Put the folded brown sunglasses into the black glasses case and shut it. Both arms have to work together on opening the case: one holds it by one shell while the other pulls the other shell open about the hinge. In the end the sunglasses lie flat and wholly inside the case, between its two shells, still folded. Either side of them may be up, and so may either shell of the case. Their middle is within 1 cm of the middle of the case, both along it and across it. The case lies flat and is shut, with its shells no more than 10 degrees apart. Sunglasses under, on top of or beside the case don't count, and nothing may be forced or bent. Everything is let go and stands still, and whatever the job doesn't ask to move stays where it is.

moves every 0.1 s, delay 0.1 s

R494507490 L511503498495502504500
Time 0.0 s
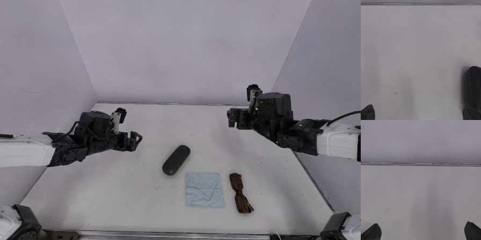C541 R560593366488541590599507510090 L454616355535558573593483469090

R489515479499500499500 L522505497490504507500
R482526464498501498500 L539508496483507513500
R475528454 L550504496479508515500
R475526449501504499500 L553506494475508518500
R479524450503506500500 L549512489472507521500
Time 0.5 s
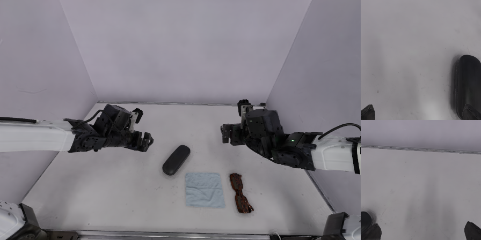C541 R552604354486548587599503515090 L468618355535572560592488462090

R481523452503508501500 L545518485470507523500
R483528453502509500500 L542520481468508524500
R487529459501509499500 L541519478467508525500
R492527465501509498500 L539517476467509525500
R500519476502510498500 L530514474470508523500
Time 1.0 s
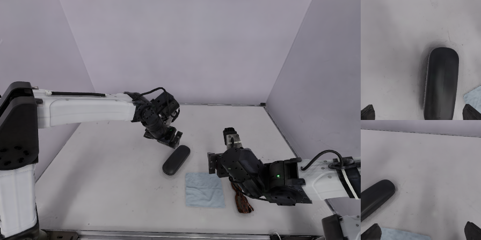C541 R540616334484549586599502517090 L493623355520593531588496453090

R503511484503509499500 L519513471472507522500
R505502493504508499500 L503509471476505519500
R505495499504506500500 L494505473482504515500
R504492502504505500500 L482503473486503512500
R503492503504504500500 L477499475489502511500
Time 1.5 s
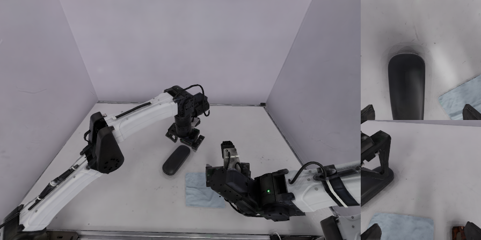C541 R539622327489550586599501512090 L508629352506600507585499447090

R502491502504504500500 L483494483493501507500
R502491502504503499500 L490493490496501503500
R501492502503503499500 L494493494497501501500
R499493502 L496493495
R498496501 L497493496
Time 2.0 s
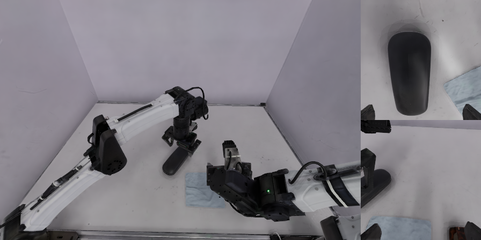C541 R540620328492548588600500509090 L504629349501600502585500447090

L498494497
L498496498
L497498498
L497498499
L497499499
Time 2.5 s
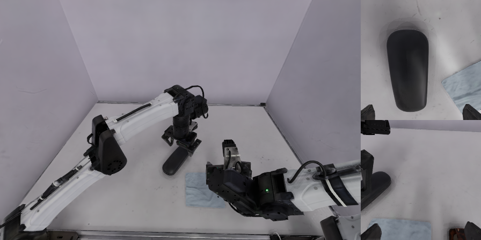C541 R540620328493547588600499508090 L504628348501600501584499446090

L497499499
L497499499
L497499499
L497499499
L497499499
L497499499
L497499499
L495505501500500502500
L492512504499500503500
L490524508499500503490
L494529517501499501490
L503526522504499497489
L514521527507499493500
L516521523507500493495
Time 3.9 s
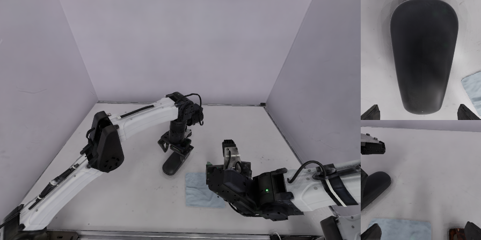C541 R540620328493547588600499508090 L498636347493600494584503447077

L515524518506501494500
L513525515505500495500
L512524514505500496500
L513516515506500495500
L513513515506500495500
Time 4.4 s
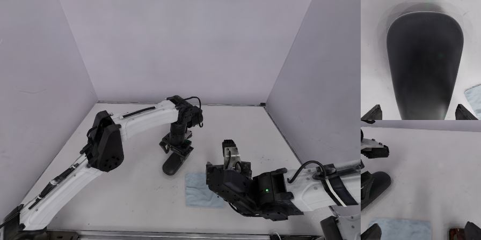C541 R540620328493547588600499508090 L499640348493600494584503446075

L511512514505500495500
L510512513505500496500
L510512513505500496500
L510512513505500496500
L510510512504500496500
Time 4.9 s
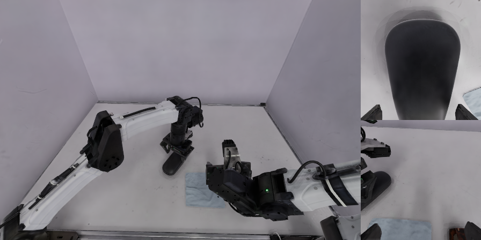C541 R540620328493547588600499508090 L499640349494600495584502446075

L508508511504500496500
L507506509503499497500
L504505507502499498500
L503501504
L501501502
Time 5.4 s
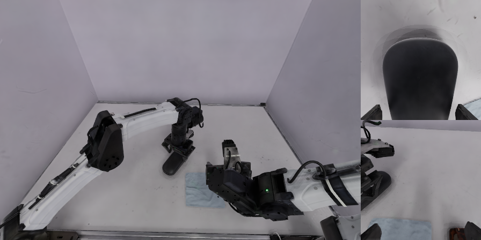C541 R540620328493547588600499508090 L501642351498600498584501446075

hold
hold
hold
hold
hold
hold
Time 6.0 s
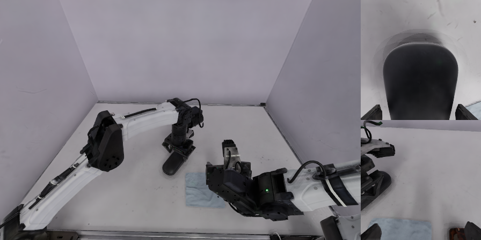C541 R540620328493547588600499508090 L502643352498600498584501446075

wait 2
L500499500500500500494
L500499500500500500494
L501499500500500500489
L501499500501500500489
L501499500501500500489
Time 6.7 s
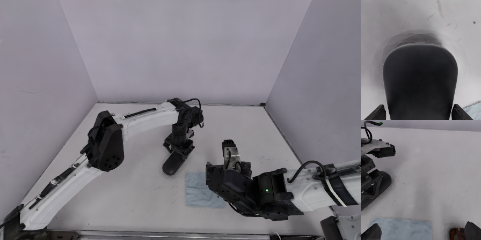C541 R540620328493547588600500508090 L502643352498600499584501446064

L499500499500500500489
L499500499500500501489
L499500498500500501494
L499500498500500501494
L500500499500500500494
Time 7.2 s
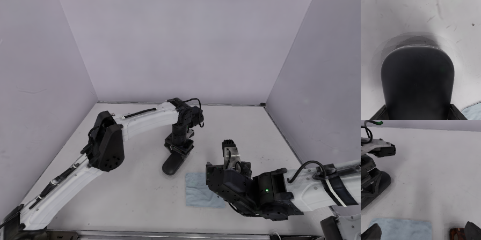C541 R540620328493547588600500508090 L502643352498600499584501446058

L500500499500500500504
hold
hold
L499500498
L498500498
L498500498
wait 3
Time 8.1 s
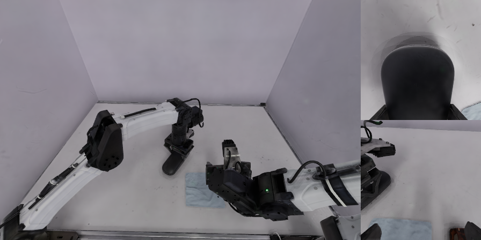C541 R540620328493547588600500508090 L502643352499600499584501446058

hold
L500496499
L500491499
L500488499
L501484500
L500486502501494499500
L495491502500488499500
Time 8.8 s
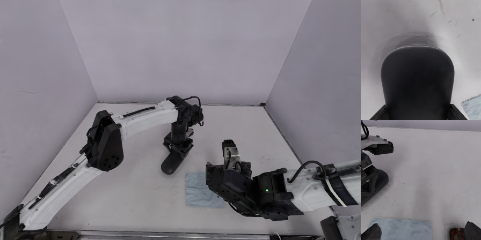C541 R540620328493547588600500508090 L501640352497600499585502447058

L487496501500479500500
L482493503501472498500
R486503501 L482485509504467496500
R471506501 L481485513505463495500
R448511501 L487485517506466494500
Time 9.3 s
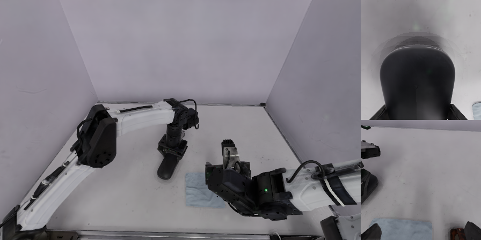C541 R538620328493547588600499508090 L493642348492600494595506468058

R435514500 L491485516506470494500
R430516500 L496486515506477494500
R432517500 L499486513506482494500
R441520497501503498500 L502489512505488495500
R448523494502503496500 L503492512505492495500
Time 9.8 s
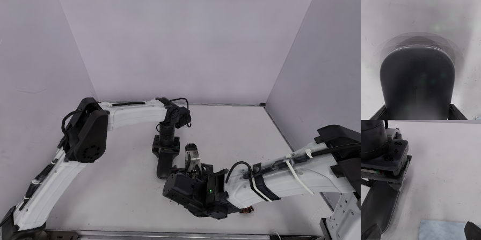C541 R508627329489549587599502511090 L488642349493600495600507498058

R462523491502503495500 L505495512504495495500
R473522490502503495500 L504498511504496495500
R487516492502503495500 L505499512504497495500
R494510495503503496500 L505500512504498495500
R502503498503503496500 L505500512503498496500
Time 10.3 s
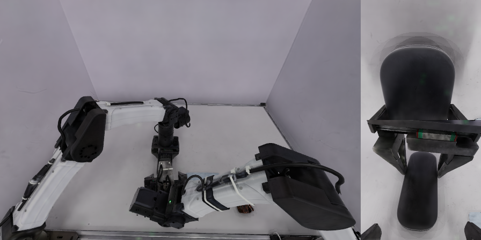C541 R490637325489550586599502511090 L488642349494600496600506502058

R506500500503503496500 L505500512503498496500
R508498500503503496500 L505500512503498496500
R508498501503502496500 L505500512503498496500
R507498501503502496500 L505500512503498496500
R508499500503502496500 L505500511503498496500
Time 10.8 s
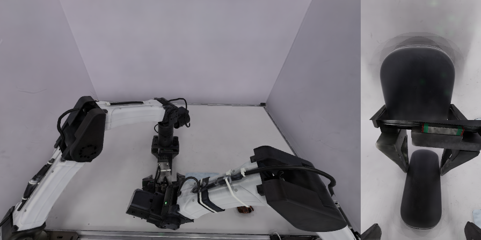C541 R490637325491550586599502510090 L488642349494600496600506502058

R507499500503502497500 L505500510503499497500
R504500500502501498500 L504500506
R502500500 L503500502
L503500501
L503500501
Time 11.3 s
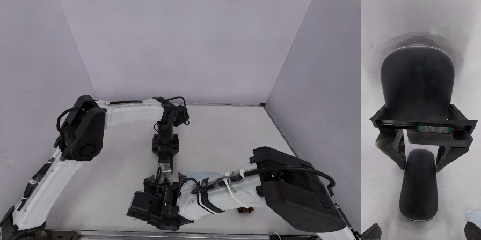C541 R491637325493548588600498509090 L488643352497600498600503504058

L502500501
L502499501
L502499501
L502500501
L502500501
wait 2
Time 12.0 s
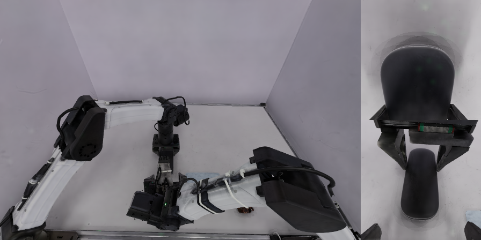C541 R491637325493548588600498508090 L489642353498600499600502504058

L499500497
L498500496
L498500496
R499509509501499500495 L499500497
R497516518503498500495 L499500498
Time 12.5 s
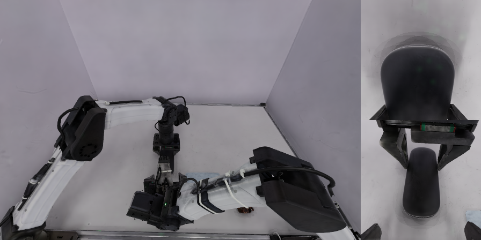C541 R491637325493547588600499509090 L489642353498600500600502504058

R497524525504498500490
R499529528505497499493 L499500499
R499524526504498500491 L499500498
R498517519503498501495 L499500498
R495508512502498502495 L498500498
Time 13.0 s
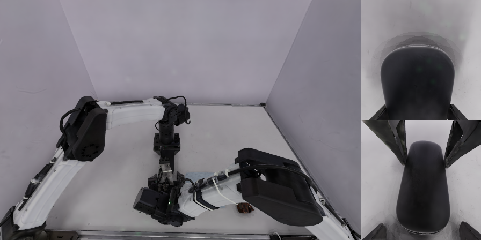C541 R491646332492544589599497510077 L489642354498600499600502504058

R496505509 L498500498
R498505505 L498500498
R500506504 L499500498
R501505503
R502504503
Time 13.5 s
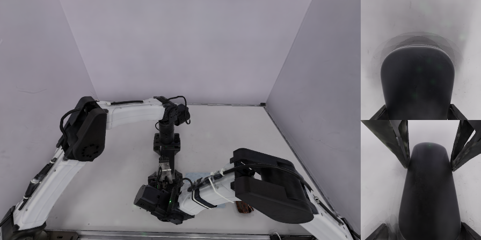C541 R489647334490542590599499511074 L490642354498600499600502504058

R502504502
R502504502
R502504501
R501503501
R501502501
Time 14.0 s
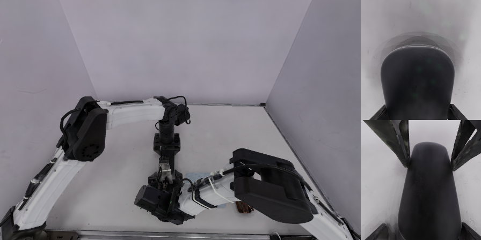C541 R489647334490542590599499512074 L490642354498600499600502504058

R500502501
hold
hold
hold
hold
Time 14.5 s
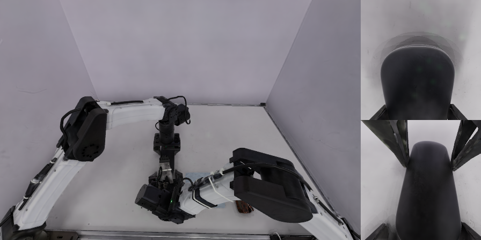C541 R490648335490543590599499512074 L490642354498600499600502503058

R500501499500500500494
R500501499500500500494
R500501500500500500489
R500500500500500500489
R500500500500500500489
R500500500500500499489
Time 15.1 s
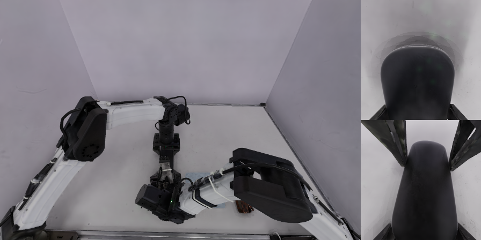C541 R490648335490543590599499512060 L489642354496600499600504503058

R500500499500500499489 L503501500
R500500499500500499494 L502501500
R500500499500500499494 L502500500
R500500500500500499494 L502501500
R501500500500500499504
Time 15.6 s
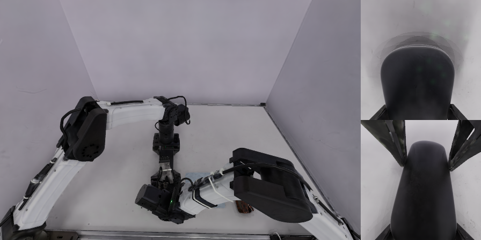C541 R490648335490543590599499512058 L489642354496600499600504503058

R500500500
hold
L500500499500499494500
L499499500500499489500
L499497500500499482500
L500495500499500476500
L501494500500500473500
L500493500500500472500
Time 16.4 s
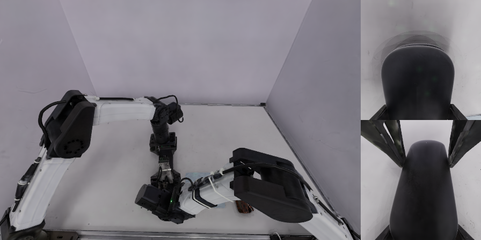C541 R490648335490543590599498512058 L488641354513599500599487503059

L500493500501500471500
L500493500501500471500
L499493500500500471500
L499493500500499472500
L498493499500500472500
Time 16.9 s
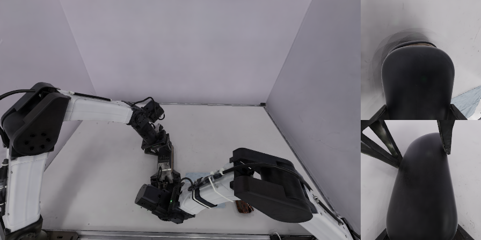C541 R490648335490543590599497512058 L487639354546589501589454503059

L498493498500500472500
L498493498500500471500
L497493498500500471500
L498493498500500471500
L498494498500499471500
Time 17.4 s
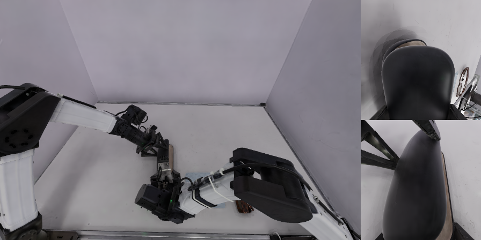C541 R490648335490543590599497512058 L484638354575566502566424502058

L498494498500499473500
L498494498500500474500
L499494499499501476500
L499495499499501477500
L500495498499501481500
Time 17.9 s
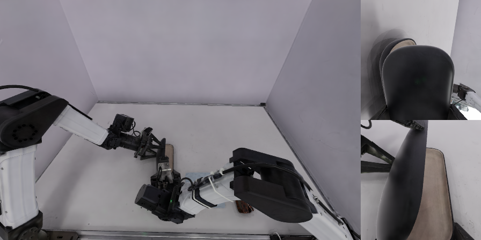C541 R490648335491543590599497512058 L483637354591541503541409502058

L500495498499500484500
L500495498499500490500
R498501500 L501495498499499494500
R498501500 L501496499499499496500
R498501499 L501496499498499497500
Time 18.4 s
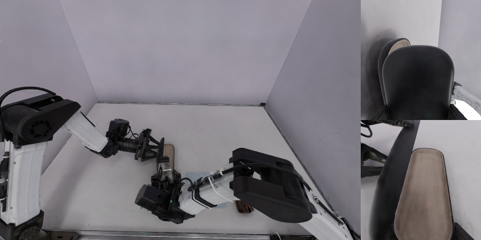C541 R490648335491542590599497511058 L482637354595530504530405501058

R498501499 L500496499
R498501499 L500496499
R498501499 L501496499
R498501499 L501497499
L501497499
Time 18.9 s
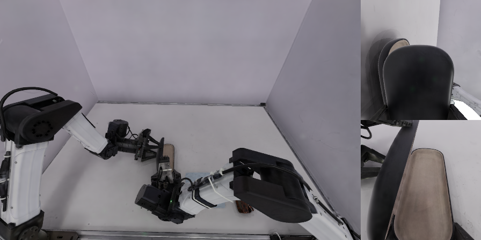C541 R490648335491542590599498511058 L482637354596529505529404502058

L500497499
L500497499
L501498499
L501498499
L501498499
